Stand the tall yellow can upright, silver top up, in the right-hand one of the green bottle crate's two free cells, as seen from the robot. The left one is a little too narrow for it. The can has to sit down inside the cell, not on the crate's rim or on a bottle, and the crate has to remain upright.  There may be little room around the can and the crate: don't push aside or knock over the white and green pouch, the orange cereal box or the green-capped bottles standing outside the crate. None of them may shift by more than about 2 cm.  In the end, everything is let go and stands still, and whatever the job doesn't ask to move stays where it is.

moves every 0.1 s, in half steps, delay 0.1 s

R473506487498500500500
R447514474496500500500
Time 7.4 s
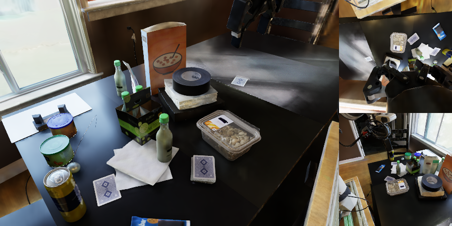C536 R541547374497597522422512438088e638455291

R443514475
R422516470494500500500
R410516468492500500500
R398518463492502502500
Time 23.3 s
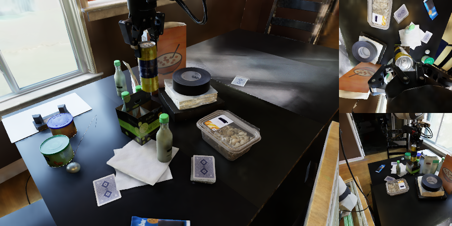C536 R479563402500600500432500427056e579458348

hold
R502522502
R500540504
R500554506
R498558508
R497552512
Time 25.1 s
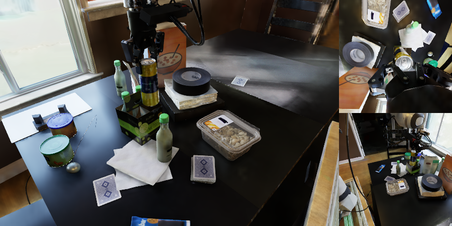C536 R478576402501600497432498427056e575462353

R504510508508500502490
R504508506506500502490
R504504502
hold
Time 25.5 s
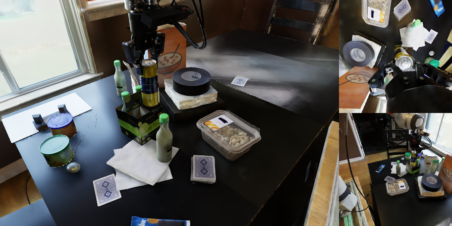C536 R478577403500600499432499427056e575462353

R502496498
R502494498
R502492498
R504494500
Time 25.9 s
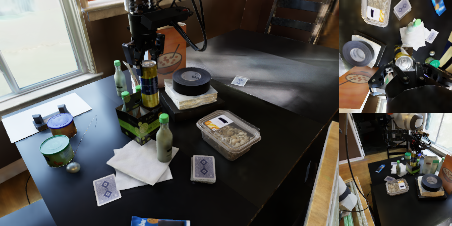C536 R478578403500600500432500427056e575462352

R504496500
hold
hold
hold
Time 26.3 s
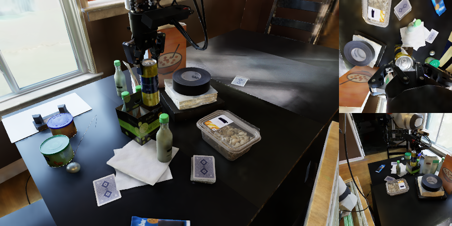C536 R479577403500600500432500427056e576461352

hold
R498506500
R498510500
R498514500
R496518502
R494522502
R492526502
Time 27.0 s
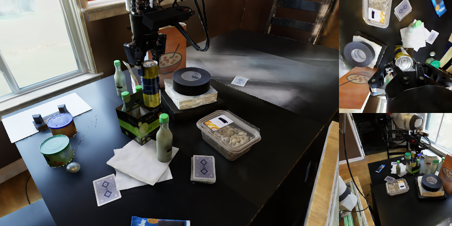C536 R480578403501600500431501427056e576461352

R492522502
R490524504
R488526505
R488530505
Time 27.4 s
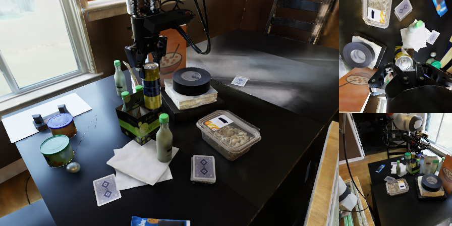C536 R480580402501600500432501427056e575462352

R488532505
R488534505
R490534504
R490536506
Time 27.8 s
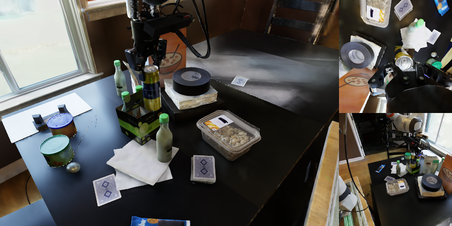C536 R480582402500600500432500427056e575463353

R490534506
R490534506
R490534506
R490530504
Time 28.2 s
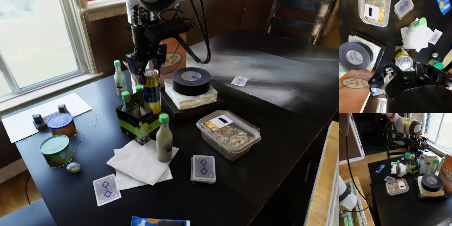C536 R480586402501600500432500427056e574464354

R490530504
R490530504
R490532504
R490534504
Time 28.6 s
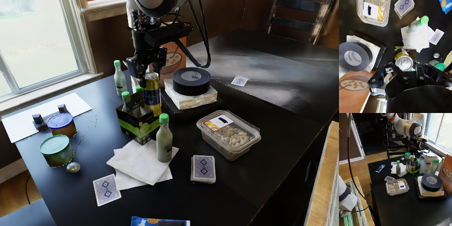C536 R480588402501600500432500427056e573465355

R490534504
R490534506
R490534506
R492532506
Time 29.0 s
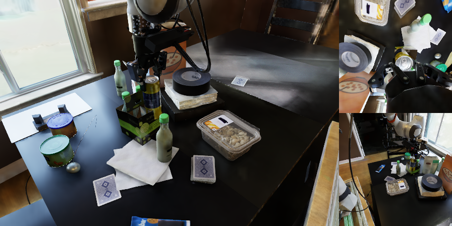C536 R479591403501600500432500427056e572466356

R492532504
R492534504
R492532504
R492532504
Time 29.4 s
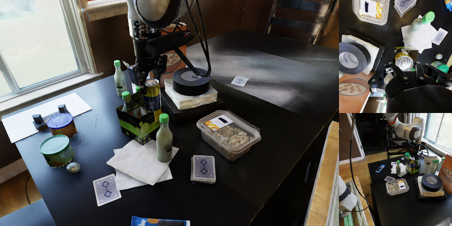C536 R479594403500600500432500427056e571467357

R492532504
R492532504
R492534504
R492534504
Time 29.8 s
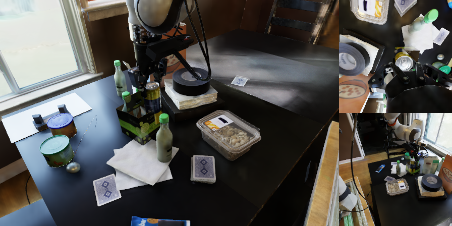C536 R479597403500600500432500427056e570468358

R492534504
R492534504
R492534504
R492534504
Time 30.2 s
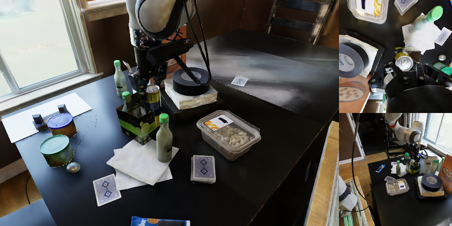C536 R480600403500600500432500427056e569469358

R492534504
R492536504
R492536504
R492536504
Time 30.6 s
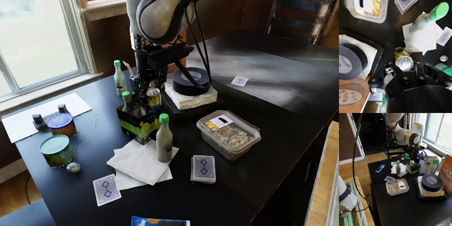C536 R480603403500600500432500427056e568471359

R492530504
R490524504
R490518504
R490514504
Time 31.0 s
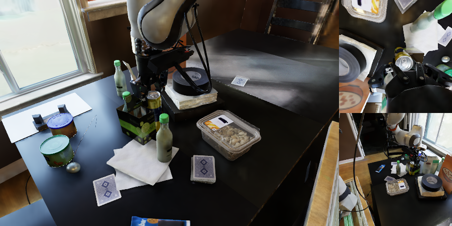C536 R480605402501600500432500427056e567472360

R490512504
R490512504
R490512504
R490510504
R490506504
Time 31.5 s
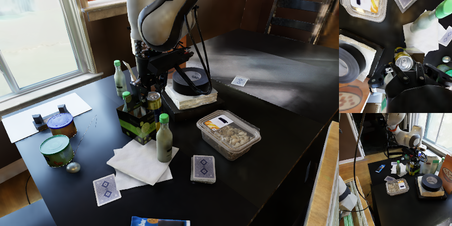C536 R480606403501600500432500427056e567472360

R492502504
R496498502
hold
hold
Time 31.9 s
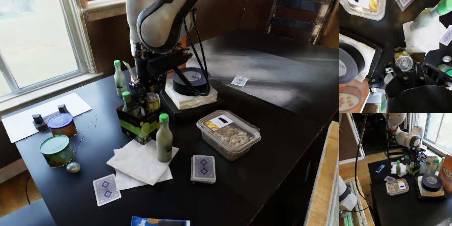C536 R479607403500600500431500427056e566473361

hold
hold
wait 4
R502498498500500500523
R502498498500500500523
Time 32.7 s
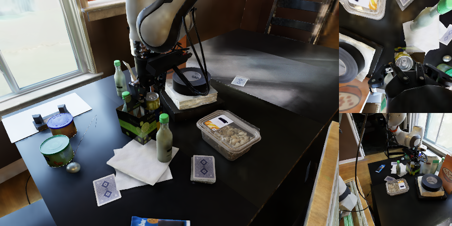C536 R478607403500600500431500427056e566473361

R502496498500500500523
R506498496500500498515
R512466493498500498506
R514430493
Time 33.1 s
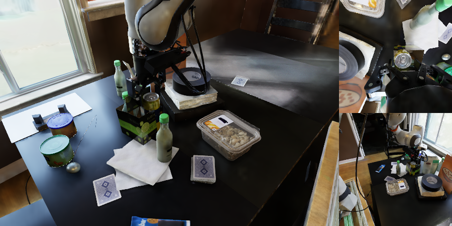C536 R477605404499600501432500427079e567473360

R514386491
R514354489
R513386485
R515432485
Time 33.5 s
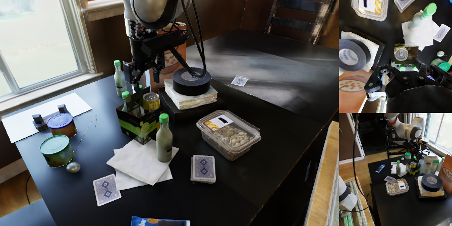C536 R477590405500600503431502428079e570468356

R515480487492498498500
R515512487492498498500
R513522487490498498500
R510518490492498500500
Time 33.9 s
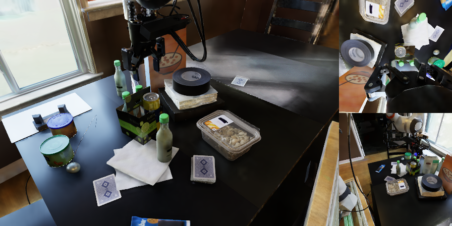C536 R478584404501600502431502428079e573464354

R502508494
hold
R496496498
R496496500
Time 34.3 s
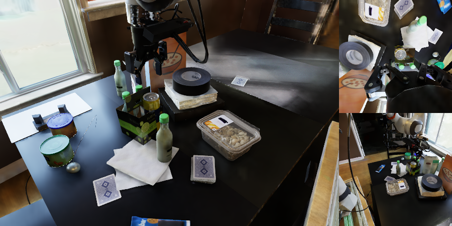C536 R479585403501600500431500427079e573464354

R496496500
R498496502
R498496504
R498496504
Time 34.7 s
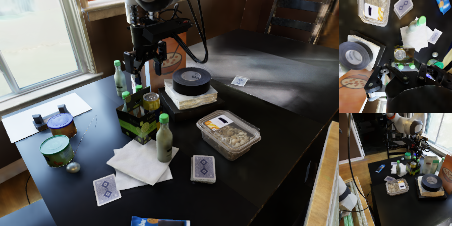C536 R479585403501600499431500427079e573464354

R498496504
R498496504
R498498502
hold
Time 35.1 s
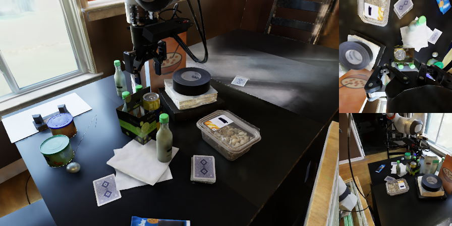C536 R479585403500600500431500427079e573464354

hold
hold
hold
hold
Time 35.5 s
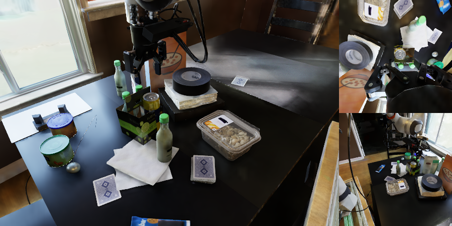C536 R479585403500600500431500427079e573464354

hold
hold
hold
hold
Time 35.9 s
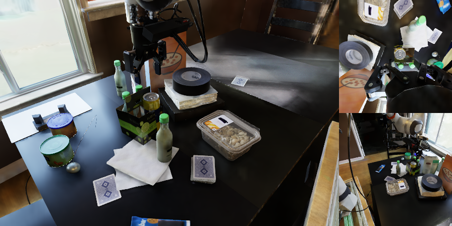C536 R478585403500600500431500427079e573464354

done
